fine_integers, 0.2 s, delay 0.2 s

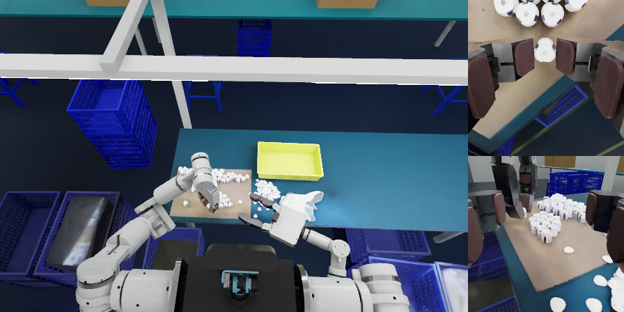R 426 -21 112, 46 88 -10, 89 -46 -3, 101. L 450 171 33, -1 1 -100, -73 -69 0, 26. Camera -89 2 1332, 55 3 -83, 4 -100 -1
42641,-2085,11160,-16507,-9777,-14642,10100,45007,17050,3270,-28751,12419,235,2568

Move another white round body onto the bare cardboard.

42344,-2181,10821,-16536,-9761,-14562,10100,44933,18084,3232,-27802,14400,228,2585
